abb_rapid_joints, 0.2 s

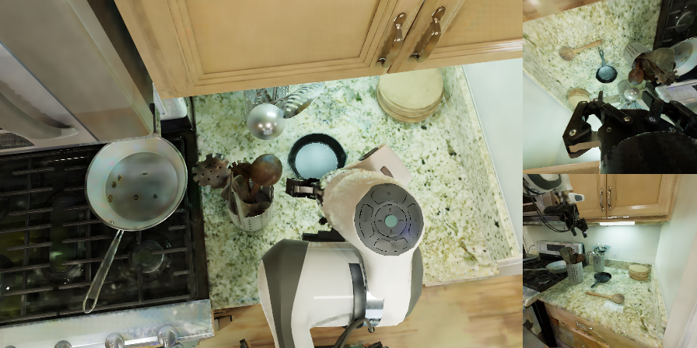R joints 0 -33 -2 -143 1 132 6, 468 -10 383, 38 2 -93, 13 99 7, 88. Camera 263 112 1104, 31 -1 -95, -5 -100 -1
MoveAbsJ [0.1,-33.5,-2.1,-143.2,1.5,132.2,5.9], vmax, fine, tool0;
g_MoveTo 87.6;

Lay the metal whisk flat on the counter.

MoveAbsJ [-2.8,-30.2,4.3,-144.3,-3.6,141.2,14.4], vmax, fine, tool0;
